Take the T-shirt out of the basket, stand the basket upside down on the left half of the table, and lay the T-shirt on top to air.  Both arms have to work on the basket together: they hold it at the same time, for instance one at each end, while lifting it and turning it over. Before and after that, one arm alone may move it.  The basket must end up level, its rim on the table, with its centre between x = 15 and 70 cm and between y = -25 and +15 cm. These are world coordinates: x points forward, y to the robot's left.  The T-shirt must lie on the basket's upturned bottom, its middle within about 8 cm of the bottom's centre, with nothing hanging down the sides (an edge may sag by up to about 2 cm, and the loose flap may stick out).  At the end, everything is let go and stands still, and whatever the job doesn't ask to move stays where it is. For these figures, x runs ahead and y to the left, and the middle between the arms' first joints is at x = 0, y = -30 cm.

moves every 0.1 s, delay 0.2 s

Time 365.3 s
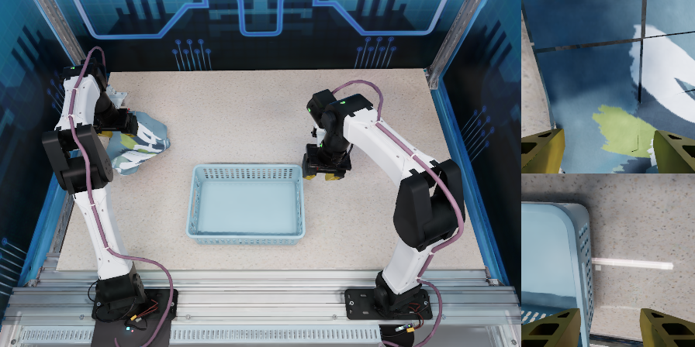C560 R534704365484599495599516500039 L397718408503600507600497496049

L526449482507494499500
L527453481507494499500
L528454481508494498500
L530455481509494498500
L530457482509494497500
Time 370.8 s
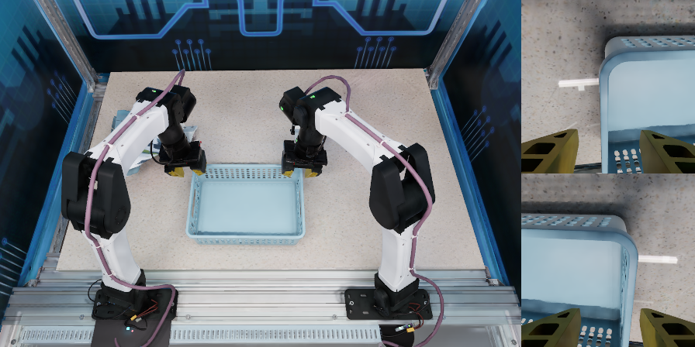C560 R522709369487598488599513498039 L453709370513598487599487499040

R503511492488497504500 L501511492489503498500
R502509492490497504500 L501510492490502498500
R503510493490498503500 L501511493491502499500
R504509493491499503500 L500509492492502499500
R504506494492499503500 L500505493493501499500
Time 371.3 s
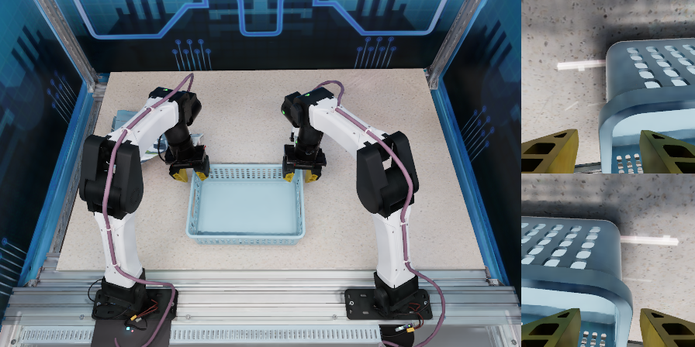C560 R523717370487596474599513499039 L453717370513595473599486498040

R504505494494500503486 L500504493495501499486
R503506495495500503486 L500505493496501499486
R503508495495500503493 L500507493496501499492
R503508495495500503500 L500508493496500499500
R504508495495500502474 L500507493496500499473
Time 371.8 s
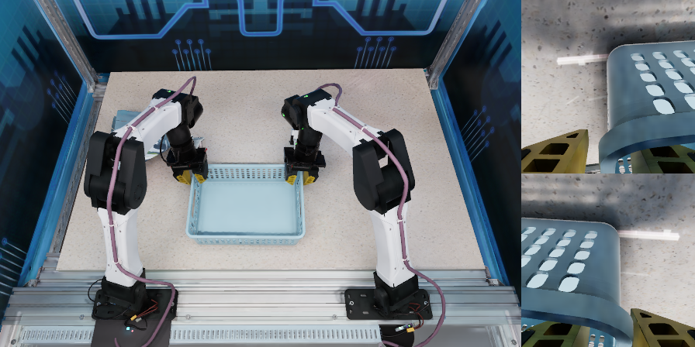C560 R523720369487595470599514499026 L453720370513594470599486498027

R504506495496500502474 L499506493497500499473
R502505496496500503491 L500505493497500499491
R501505495496501503494 L503505493496498498494
R501505495496501503494 L503505494496497498494
R501505495496501503494 L503504494497497498494
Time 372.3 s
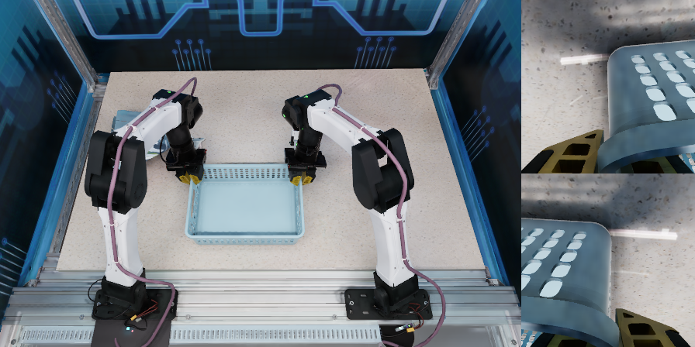C560 R524721370488594470599513500007 L452721370511594469599487495007

R501505495496502502494 L503504494497498498494
R501504495497502501494 L503504494497498499494
R501504495497502500494 L503504494497498499494
R501504495497502499494 L502504494497498499494
R501504495497502499494 L502504494497498499494
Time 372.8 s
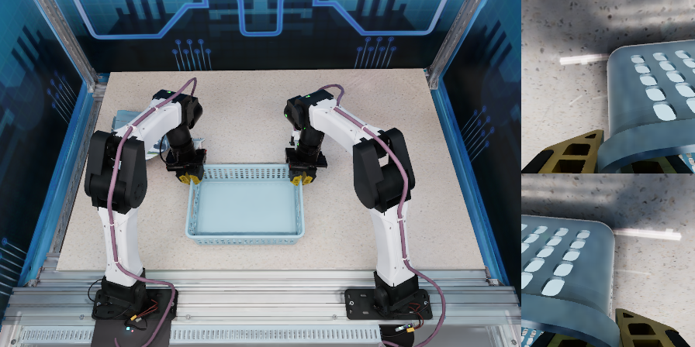C560 R524721370485594469599516501006 L452721370511594469599486495007

R501504495497503499494 L503504494497498499494
R501504495497503499494 L503504494497498499494
R501504495497503499494 L502504494497498499494
R501483496504503499494 L502483496503498499494
R501461498510503499494 L503461497510498498494
R501443502517503499494 L502443501517498498494
R502426508524503499494 L501427506524497499494
R500421514529504498494 L498423512528497499494
R499423519531505498494 L497426518530497499494
R498431525532505498494 L496435525531497499494
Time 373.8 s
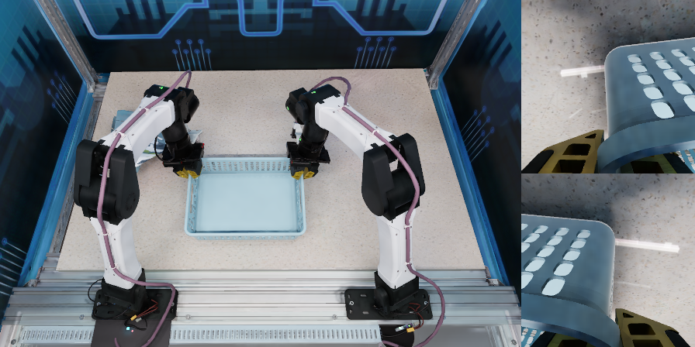C560 R523711371484597480598518504006 L453710370513597481599485493007

R497437529533505499494 L496440529532498499494
R496441535535505499494 L495444536534498499494
R494442542538505500494 L493445542537498499494
R492443548541505500494 L491445548540498499494
R491443551542505500494 L490446552541498499494
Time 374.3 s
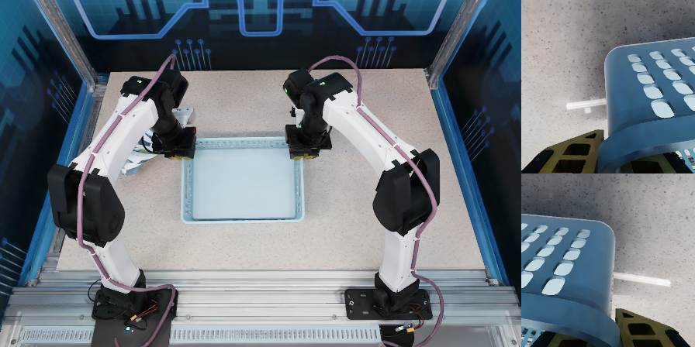C560 R522695376484599506598515509006 L451694375514599507599487490006

R491445553543505500494 L490449553542498498494
R491447554543505500494 L491451554542498498494
R491450555544505501494 L491453556543498498494
R491450556545505502494 L490451557544498498494
R490450558546504502494 L490451558545498498494
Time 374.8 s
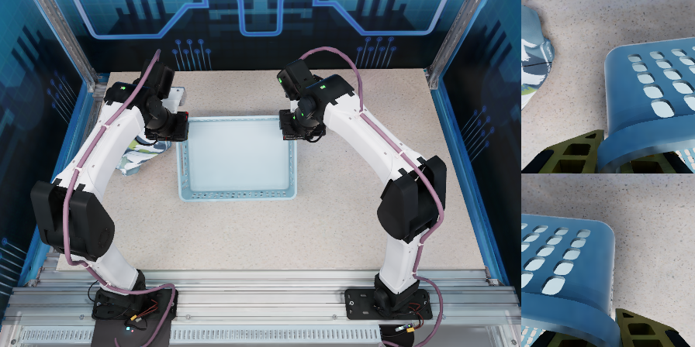C560 R518688389485592537598511514006 L447688388514592538599491487006

R489447559547504502494 L489448559546498498494
R492444548541504502494 L493446548539498498494
R493443547542504502494 L493444547540499498494
R492443548544503503494 L492445547542499497494
R490443550546503502494 L491446549545499497494
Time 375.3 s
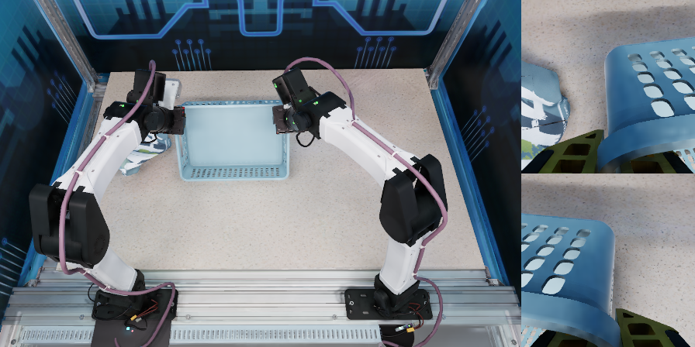C560 R515689402484578561598507516006 L444689402513577562599495484006

R489438551548503502494 L490441550547499497494
R491433543542503503494 L492435542541499497494
R490437542542504504494 L491436541541499498494
R491443540542504504494 L491441540541499498494
R491452541543504504494 L491451540543499498494
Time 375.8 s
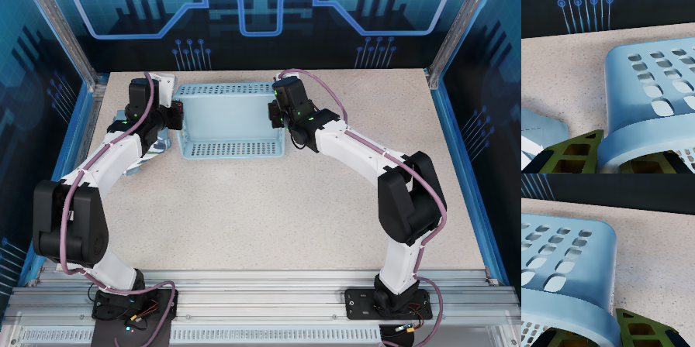C560 R512687414483556581598502519006 L441688413514556582599499484006

R492456539544504504494 L492456539544499497494
R494456535546504503494 L494457536546500497494
R494453531548504504494 L496453532548500497494
R496455525549504504494 L496454526550500497494
R497461519548503504494 L497461519549500497494
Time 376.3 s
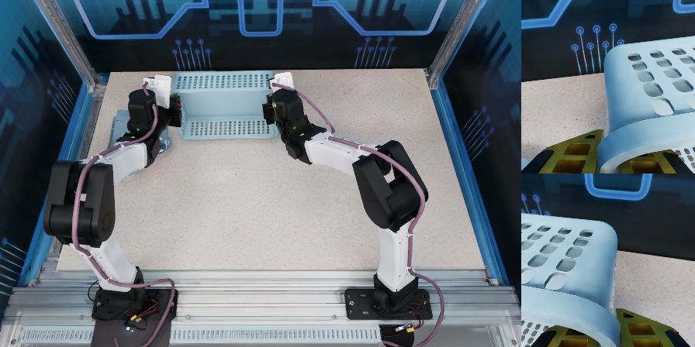C560 R508692426482529594598497520006 L437693425514530594599504484007

R500474509538504504494 L499473510540501497494
R501482501528503504494 L501484501528501497494
R501485496518503503494 L501486496519501497494
R500491495513503503494 L504493495513501498494
R498496496509503503494 L506497496509501498494
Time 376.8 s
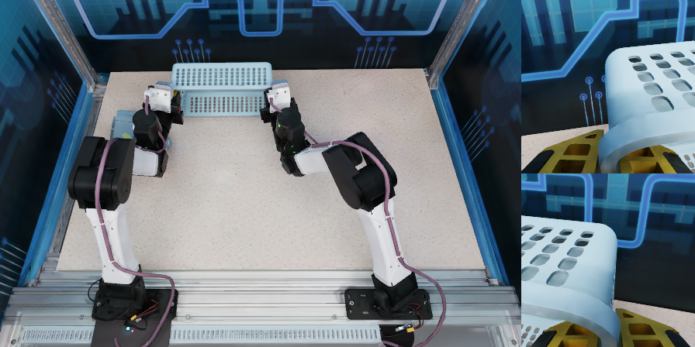C560 R507693433482493598598491517006 L436693433514494599599509487006

R497500496507502503494 L507501496507500498494
R496502497506502503494 L507504496505500498494
R496502497504502503494 L504504497504500498494
R495504497503502503494 L505506497503500498494
R493506498502502502494 L507508498
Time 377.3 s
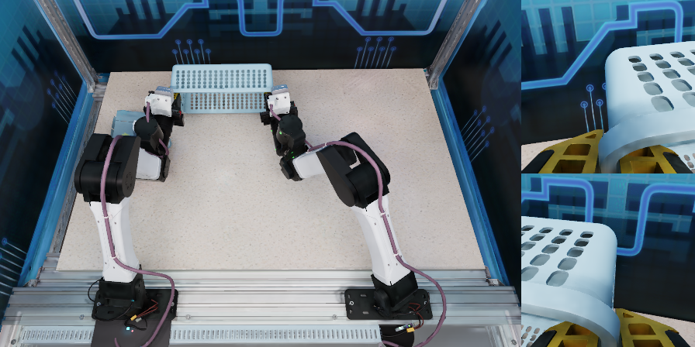C560 R507694433482486597598490516006 L436694432514486598599510488006

R491508498501502502494 L509510498
R490511498500502502494 L510512498
R488512499499502502494 L511513498
R488511499498502502494 L511513499
R489511499498502502494 L511513499497500498494
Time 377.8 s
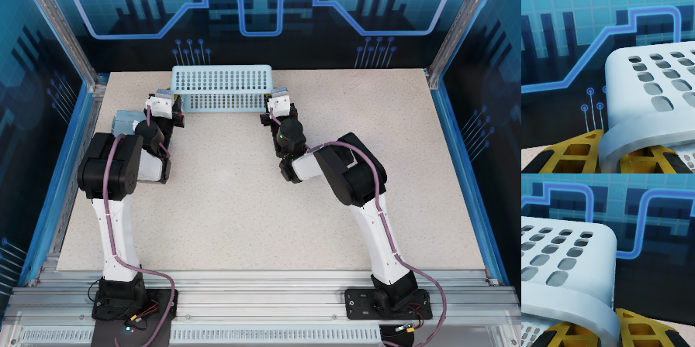C560 R507694432483482597598490516006 L436694432514482597599511488006

R489511499497502502494 L512513499497500498494
R489511499497502502494 L512513499497500498494
R489511499497502502494 L511513499497500498494
R489511498497502502494 L511512499497500498494
R489511498497501502494 L511512499496501498494
R489511498497501501494 L511512500496501498494
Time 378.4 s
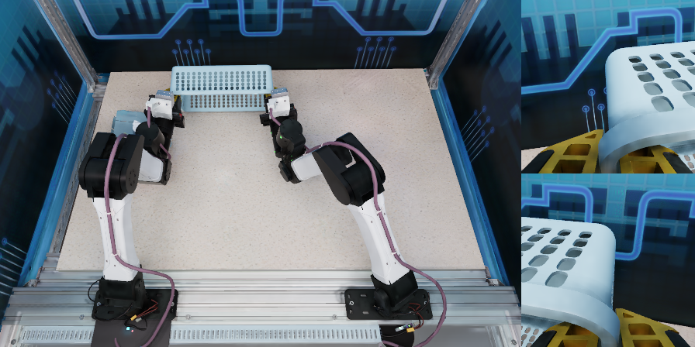C560 R507694433484481597598490515006 L435694432513481597599511489006

R482510496496500501494 L518511499496501498494
R475509495496500501494 L525510498496501498494
R471509493495496501514 L529511495495506499514
R467510489494491500507 L532512493494511500507
R462511483493482498522 L535513488492519501523
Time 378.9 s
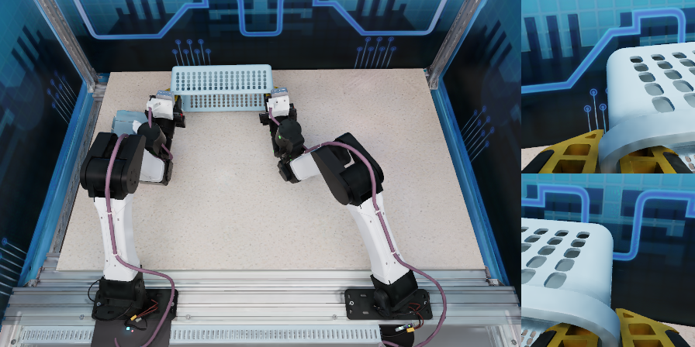C560 R507694433486480597599492512007 L436694432510480598599509491007

R462503478494475499514 L534506485494525502515
R460497471495469500528 L535498480495531503528
R462485469497467502519 L532487476498533502519
R464478465498465503529 L531480471500535502529
R467472463498464505519 L529471467503535500519
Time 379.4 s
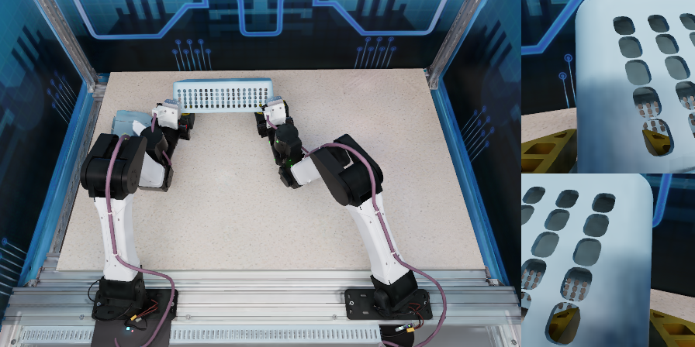C560 R503706429473496596596489526045 L441707428524497597597506476045

R471470459499464505528 L525469464504535500528
R475469458499464505518 L519467463505535500518
R479470457500465505515 L515468463505535500515
R484468459500465505506 L510467463506535500506
R487471458500466505500 L510470461506535501500
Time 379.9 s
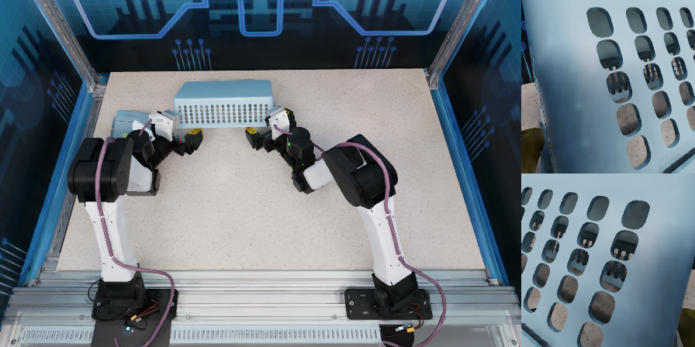C560 R499712419444508583582494556088 L445712417554508584584499446088

R488473456499466504500 L508472460506534503500
R488477454499468502500 L508477458505533505500
R487480452498469500500 L507481457505531506500
R485485451499475498500 L509486456505525508500
R484486451501481496500 L511490457506520510500
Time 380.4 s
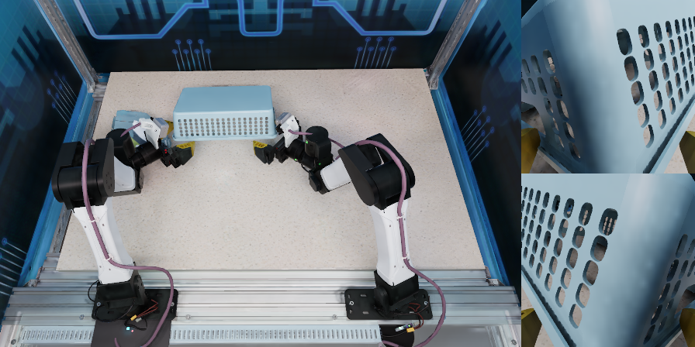C560 R501715408423517562563503578092 L443715406576515563564491424093

R482483454505485495500 L512495458506515511500
R480479459508487495500 L510499460506513511500
R478477465510489496500 L508504464506511510500
R477475470512489497500 L507505468506510509500
R477472477513490500500 L508498476507509506500
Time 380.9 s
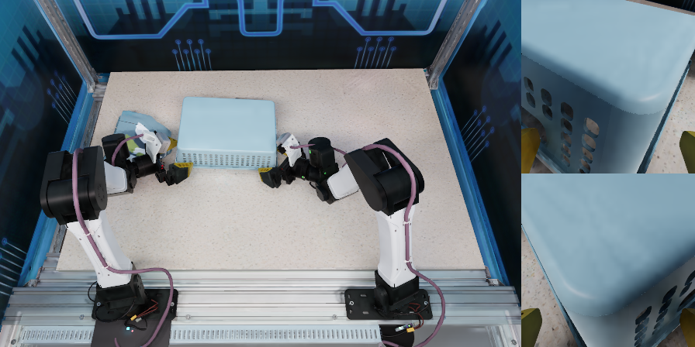C560 R503727393420536548555512583093 L444720393581529551555490417093

R477477479511489500500 L508498480506508505500
R477482479509489500500 L509500482504508504500
R477484478507489500500 L509502482502507504500
R477487478506489500500 L510504483500507502500
R478489478505489501500 L510504483499506501500
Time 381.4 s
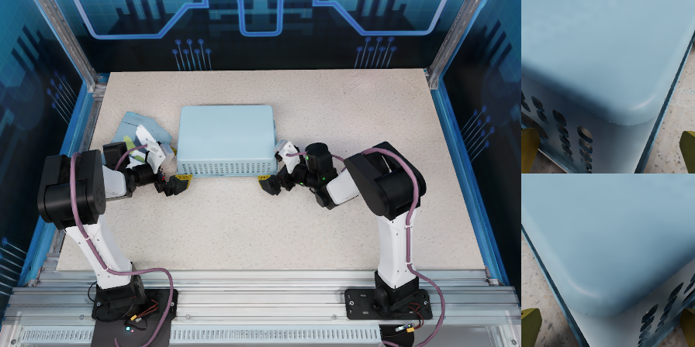C560 R503729390423540549556506583093 L443725388579536549553499415093

R478491478504488501500 L510505483498506500500
R478493477503488502500 L511506483498506499500
R478495478503488502500 L511508484497506498500
R478497477503488502500 L511509484497506498500
R478498478503488503500 L511509484497505497500
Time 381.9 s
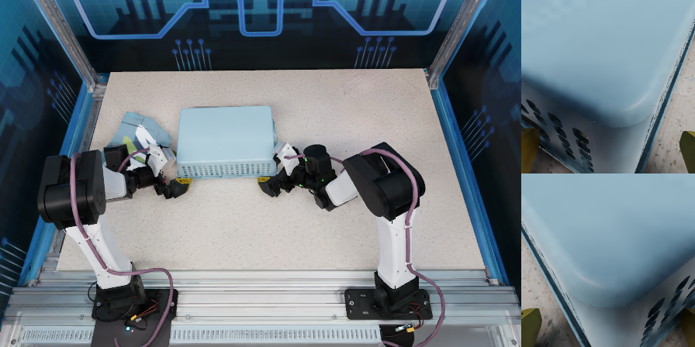C560 R503730389424542550556503583093 L443727387578539550552504415093

R478498478503488503500 L511508484496505497500
R478497478502488502500 L511507484496505496500
R478496478502488502500 L511507484495505496500
R478496478501488502500 L511507484495505496500
R478496478501488502500 L511506484494505496500
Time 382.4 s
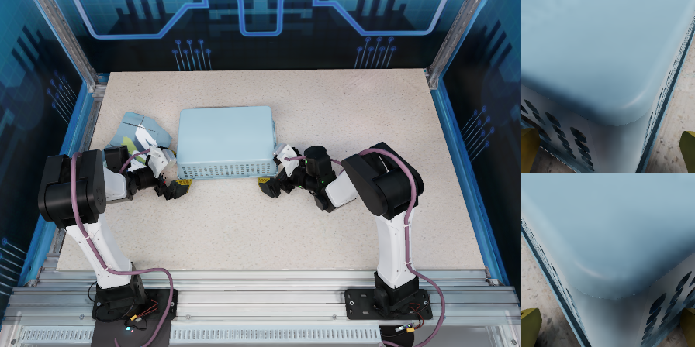C560 R503730389424541550556502583093 L443728387577539550552506415093

R478496478501488502500 L512506484494505496500
R478496478501488502500 L511506484494505496500
R478496478501488502500 L511506484494505496500
R492494475501488502500 L497504482494505496500
R507492473501488502500 L482502479494505496500
R507492473501489502500 L483502480494505496500
R518485477500493502500 L479494480491501498485
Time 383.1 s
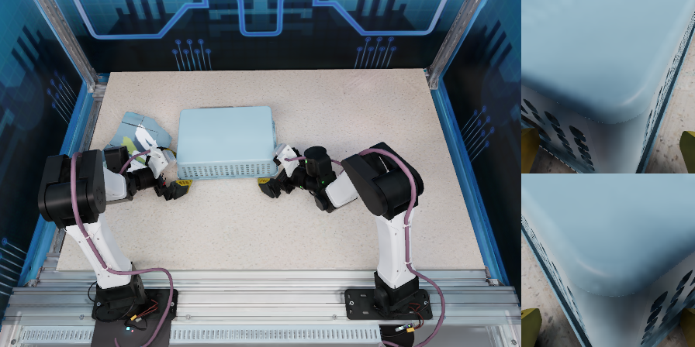C560 R503731388423540549554501584093 L443728386578538549551507414093

R526475485502498502500 L475486482489496501485
R528474490 L477484485489494502492
R530468497503507500500 L477478489487490506500
R529462500505513498500 L476473496488487510500
R532455501505518497500 L473466503487485514500
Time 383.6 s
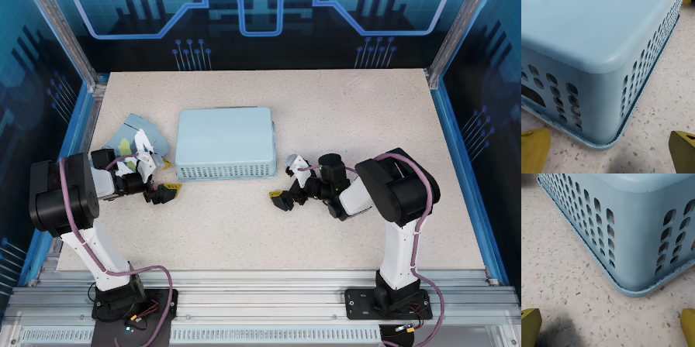C560 R511731378420544542550508586093 L437727379580541544550496413079

R536451507506523496500 L471460508488483515500
R539452510505526496500 L471459512488482516500
R542457509503527495500 L473460511487481516500
R541461508502526495500 L475462512486481516500
R539464507501526495500 L477461513486481516500
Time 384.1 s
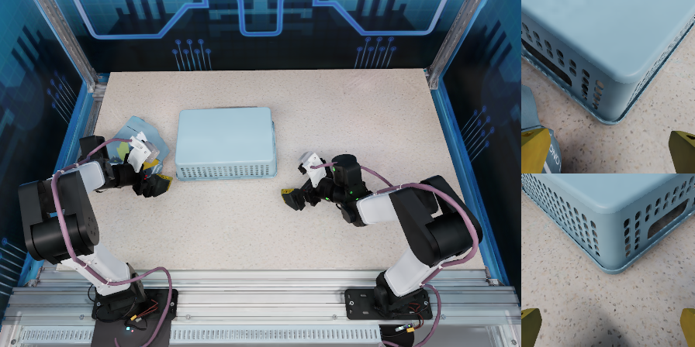C560 R521720374431549554564506576093 L431718379565560546565487425079

R530473507502520497500 L479461516487482517500
R520478509504514499500 L478460517487482517500
R512480511506509500500 L477463519487481517500
R508477512508507501500 L476469521486481517500
R506474513510506502500 L476478521484481516500
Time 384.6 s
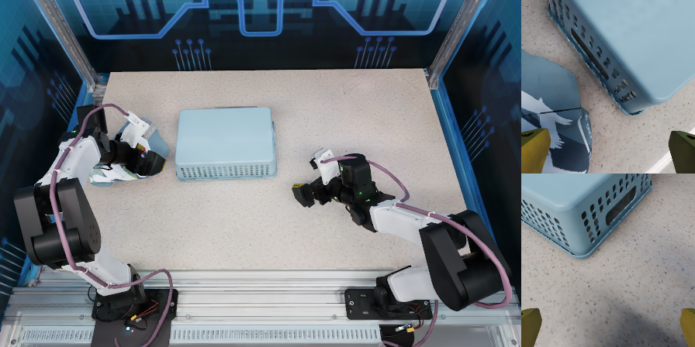C560 R530716373447557562578505562093 L425707385545579542580485442079

R505472514511505502500 L476482521485481516500
R503472513510504503500 L480484513490486513500
R502477511509502503500 L481485511492487512500
R501483510507501502500 L482486511493488512500
R499487508505501502500 L482485516494489511500
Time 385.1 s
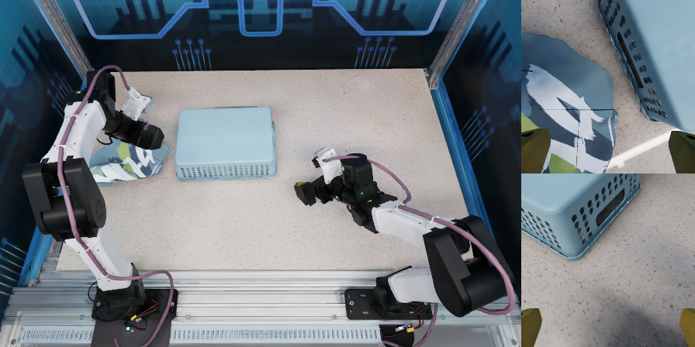C560 R532714374450556566581503559093 L421703394525592530591488461079

R498489506504500501500 L484485514497491510500
R497491505503500501500 L485485510498493509500
R497493503 L486485509498494508500
R498496502 L487485511499495508500
L487486511499495508500
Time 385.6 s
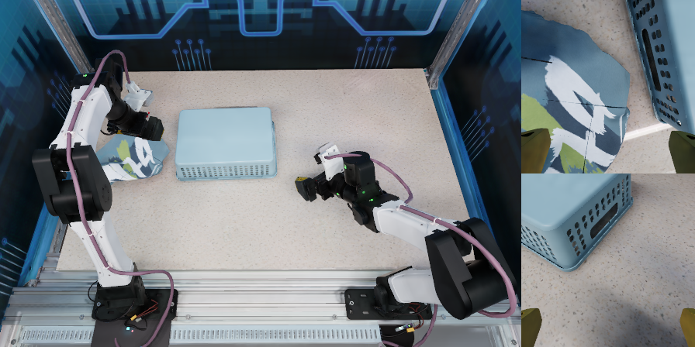C560 R532711376450552569582502558093 L418703398514597521596492473079

L488487510499495508500
L488486509501496507500
L489486506502497506500
L490485504503498505500
L490484505504499505500
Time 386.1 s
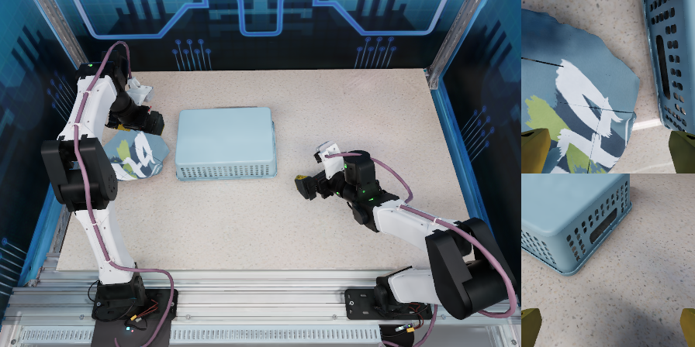C560 R532710376450552570582502557093 L417704402508598516598495478079

L491483506505500504500
L491484507505500504500
L493486506505501503500
L494490503503501502500
L496494501
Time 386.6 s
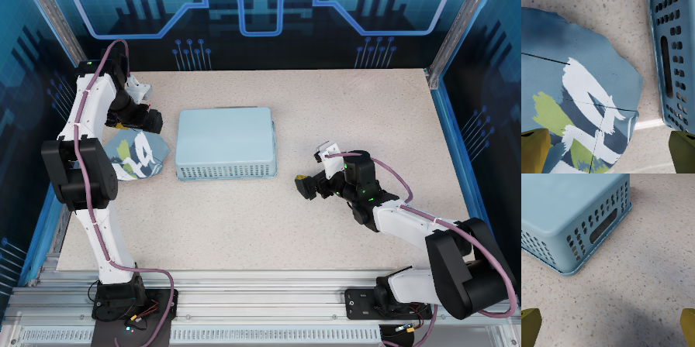C560 R532710376450551570582502557093 L416702402506598517598498480079

L497495500
L498496500
L499497500
L500497500
L500497500
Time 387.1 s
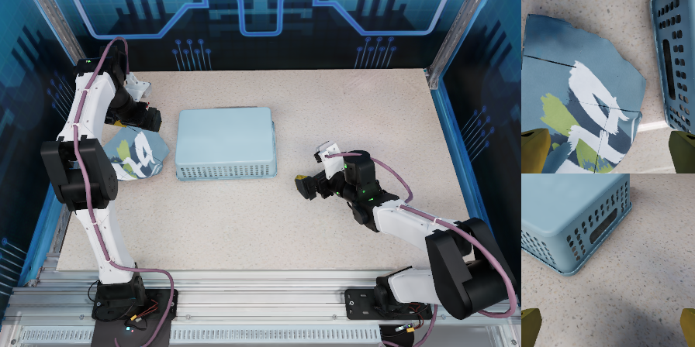C560 R532710376450551570582502557093 L416701403505598518598499479079

L500497500
L500497500
L500497500
L500497500
L500497500
L500498500
L500498500
L500497500
L500498500
L500498500
L500498500
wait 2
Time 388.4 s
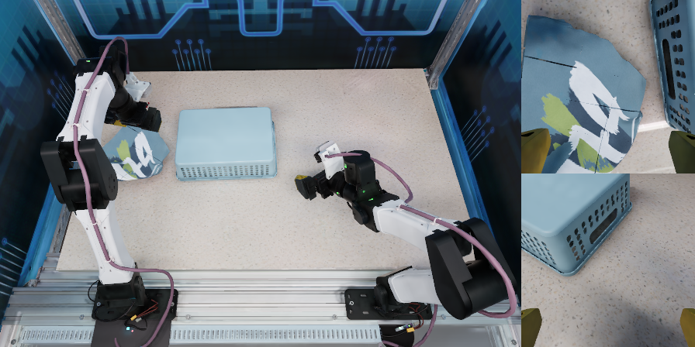C560 R532710376450551570582502557093 L416700403504598518598500478079

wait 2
L492510497500502500494
L484519494500505501494
L480533491499509501500
L480543495500511501500
L485545501502513500500
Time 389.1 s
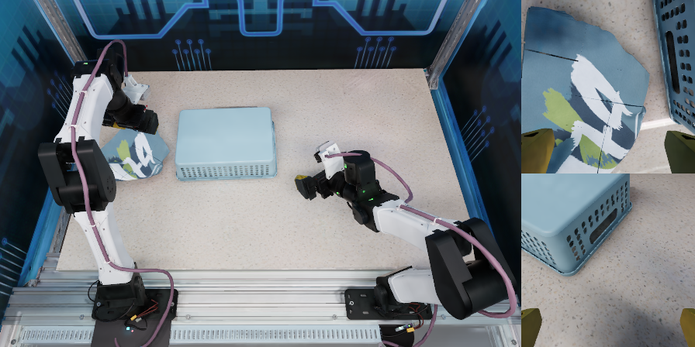C560 R532710376450551570582502557093 L413702400504599516597500477073

L492543505503512500500
L497537509504510499500
L499533510504508499500
L501528508503506498500
L501529506502504498500
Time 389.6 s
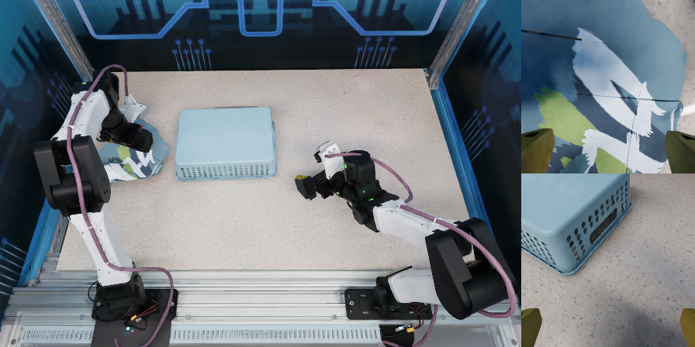C560 R532710376450551570582502557093 L408715397504599514594501466073

L501529504501502497500
L501529503500501497500
L501528502499501497500
L502525502499501497500
L502527501498501497500
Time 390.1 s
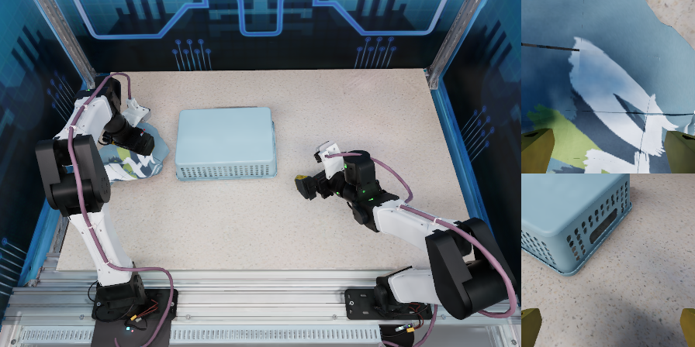C560 R532710376450551570582502557093 L407719399504598517593503464073

L503530500498501497500
L503532499497501497500
L503532498497501497500
L503529499497501497500
L503528498497501497500
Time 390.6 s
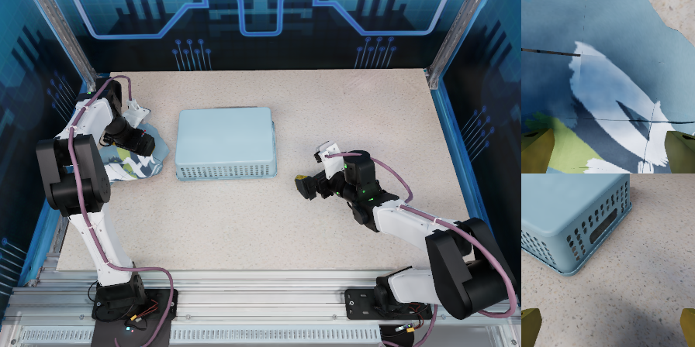C560 R532710376450551570582502557093 L407721399503598519593504464073

L503526498496501497500
L503526497496501497500
L503526497496501497500
L503523497496501497500
L502516497497501497500
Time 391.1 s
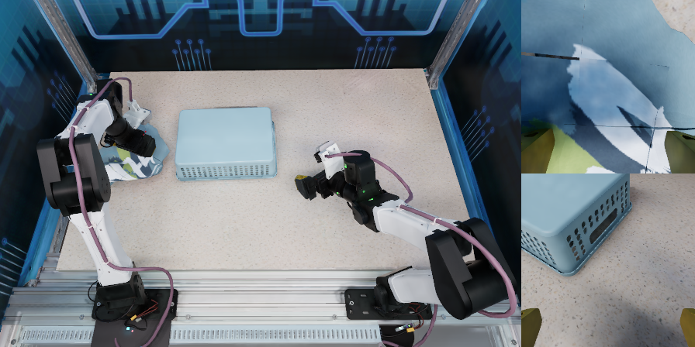C560 R532710376450551570582502557093 L407723400504598519593504464073

L503513495497501497500
L503511495497501497485
L503510495496501498485
L504511494496501498474
L504511494496500498481
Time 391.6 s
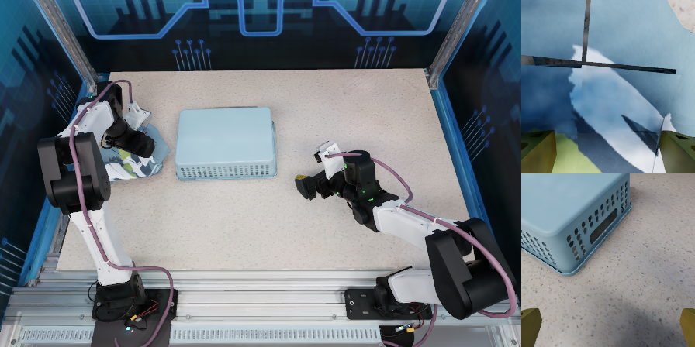C560 R532710376450551570582502557093 L407725400505598520593503463063

L503513494496500499460
L503512494496500499460
L502510494496500500460
L502510493496500500460
L502510493496500500490
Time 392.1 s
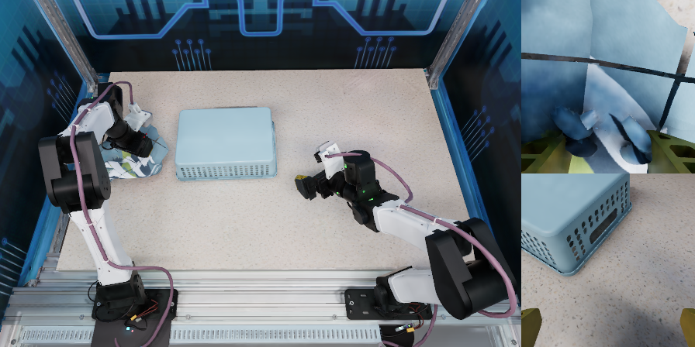C560 R532710376450551570582502557093 L407726400506598520593502463047

L502510493496500500490
L502509493496500500490
L502509493496500500490
L502509493496500500490
L502509493496500500490
L502510493496500500490
L502509493496500500490
L502509493496500500490
L502509493496500500490
L502509493496500500490
L502509493496500500490
L502509493496500500490
L502494493496500500490
L502479493496500500490
L502457494496500500490
L502437495497500500490
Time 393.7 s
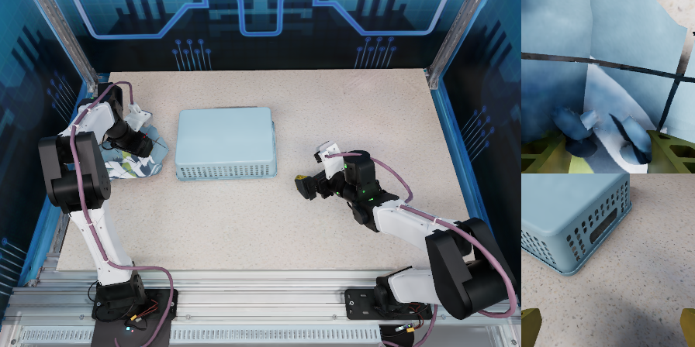C560 R532710376450552570582502557093 L407726400506598520593502463047

L502444496
L502462493
L503479488497500500490
L502481490
L502480495
